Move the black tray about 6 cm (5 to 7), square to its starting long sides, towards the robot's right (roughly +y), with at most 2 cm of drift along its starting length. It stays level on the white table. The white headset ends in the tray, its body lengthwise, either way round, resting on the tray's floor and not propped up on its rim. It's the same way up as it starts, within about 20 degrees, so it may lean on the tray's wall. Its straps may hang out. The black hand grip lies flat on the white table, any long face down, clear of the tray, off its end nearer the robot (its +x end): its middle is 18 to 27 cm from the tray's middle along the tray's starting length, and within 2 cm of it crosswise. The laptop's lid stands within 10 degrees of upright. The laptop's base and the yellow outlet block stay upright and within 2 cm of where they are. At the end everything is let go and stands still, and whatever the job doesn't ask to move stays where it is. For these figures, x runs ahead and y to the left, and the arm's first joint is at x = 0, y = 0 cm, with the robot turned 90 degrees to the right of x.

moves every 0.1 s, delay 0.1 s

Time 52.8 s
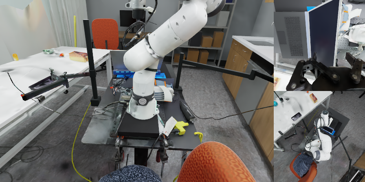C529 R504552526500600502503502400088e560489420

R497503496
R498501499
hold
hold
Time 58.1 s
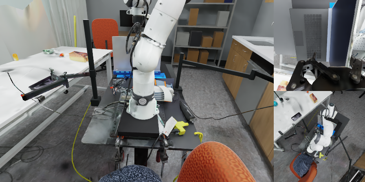C529 R503563567499600500503500400088e540480455

R502499499
R502499499
R502499499
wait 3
R499500498
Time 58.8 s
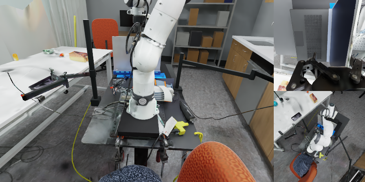C529 R504563568499600501502501400088e540479454

R498500498
R497500498
R497500498
R498481490
R499462482
R505458470
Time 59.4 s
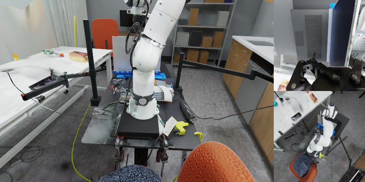C529 R504561567499600501503501400088e540479453

R511462462498501500500
R512476465497502501500
R516490461497503502500
R518501457497504502500
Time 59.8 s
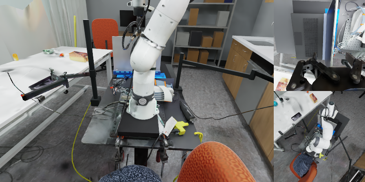C529 R506549560501600500504500400088e543479446

R519507453497505502500
R518511450497505502500
R518514448497505502500
R515514451497505502500
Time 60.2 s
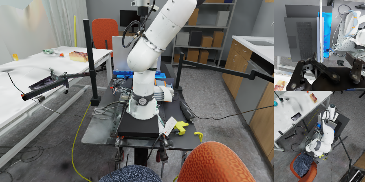C529 R513549549501600497502497400088e550482438

R514519452497505502500
R514524453497505501500
R513525456498505501500
R512530457498505501500
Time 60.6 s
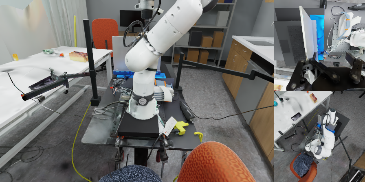C529 R519554538500600494499494400088e557486429

R511532458497505501500
R510533460497505501500
R510535460498505501500
R510536460498506500500
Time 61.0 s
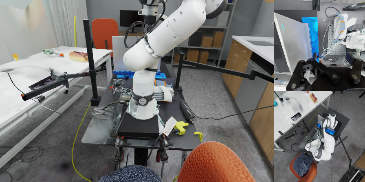C529 R524562527499600491497491400088e562490420

R510536462498506501500
R509536462498506501500
R509537463499505501500
R508537465499505501500
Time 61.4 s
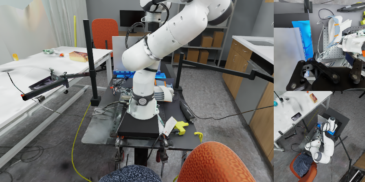C529 R529572517499599487493487401088e564495412

R507538465499505502500
R507539466499506502500
R506538468500506502500
R506540469499506502500
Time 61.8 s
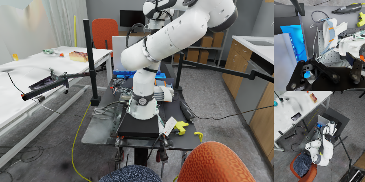C529 R534581507500599483490483402088e565499405

R505541471498505503500
R504539475497504503500
R503542481495504503500
R503543486493503503500
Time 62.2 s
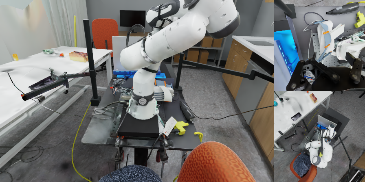C529 R538592499498598479487479403088e565502399

R503542490492502502500
R502539495491501501500
R501533500491500500500
R502527503491500500500
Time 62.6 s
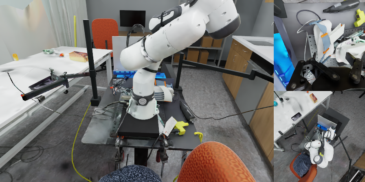C529 R539603495493596472485472405088e566502403

R504522505492500499500e507489539
R505518505493500499500e506492534
R504515504495500499500
R503514504496500499500
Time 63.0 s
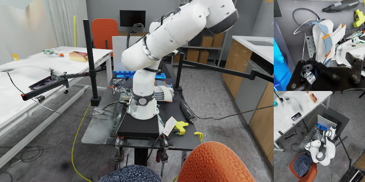C529 R540609496493593465486464408088e568499412

R502514503496500499500
R502514503496500500500
R501513503496500500500
R501509503
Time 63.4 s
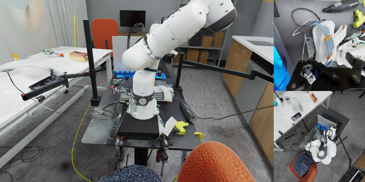C529 R541612496492592462485461409088e569498416

R500507502
R499505502
R499504501
R498504501
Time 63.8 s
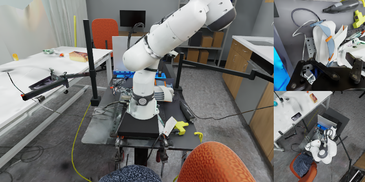C529 R541613497492591460485460410088e569498419

R498504501
R498504501
R499503501
hold
hold
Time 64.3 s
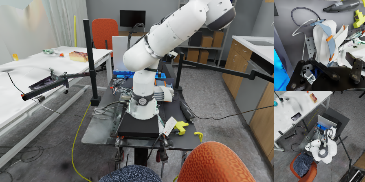C529 R541614497492591460486459410088e570498420

hold
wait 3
R498511493
R495522487
R493529482
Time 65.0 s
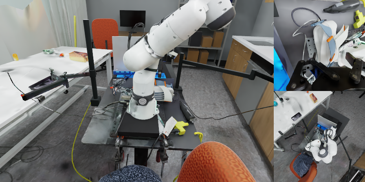C529 R541615497493591460486459410088e570498421

R491532479
R491528480
R491524482
R493516488
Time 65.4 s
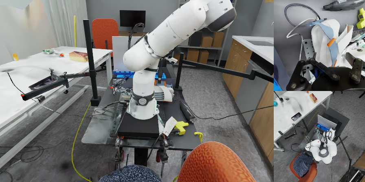C529 R540623492492591460486459410088e571499420

R494514490
R494513492
R495513492
R495509493
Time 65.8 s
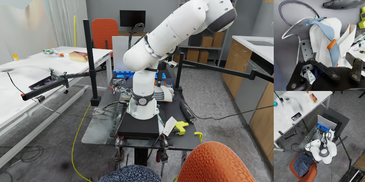C529 R540628489492591460486459410088e571499421

R495509494
R495509495
R495510494
R495510494
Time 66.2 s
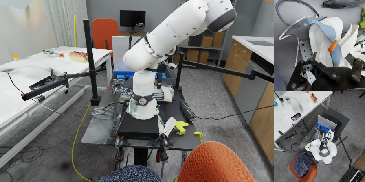C529 R540630488492591460486459410088e571500421

R495509494
R495507495
R495504496
R495502497
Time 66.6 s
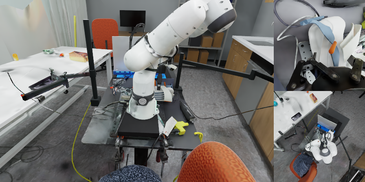C529 R540632487492591460486459410088e572500422

R495502497
R495502497
R495502497
R496501497
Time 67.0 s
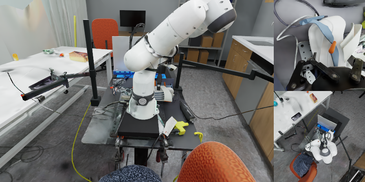C529 R539632487492591460486459410088e572500422

R497501498
R498500499
hold
hold
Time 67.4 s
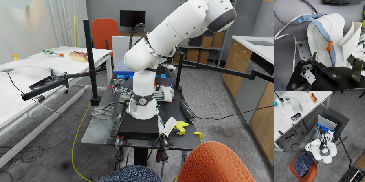C529 R538633486492591460486459410088e572500423

hold
R501499500501500499460
R501499500501500499460
R500499500500500500460
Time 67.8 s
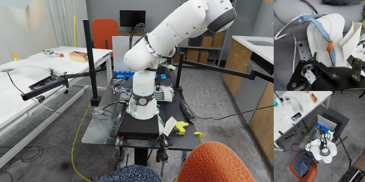C529 R538633486493591460485459410083e572500423

R500499500500500500460
R500499500500500500460
R500499500500500500460
hold
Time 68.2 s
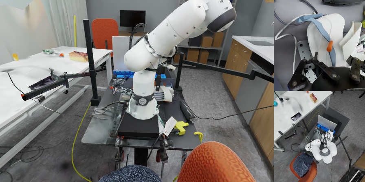C529 R538633486493591460485459410080e572500422

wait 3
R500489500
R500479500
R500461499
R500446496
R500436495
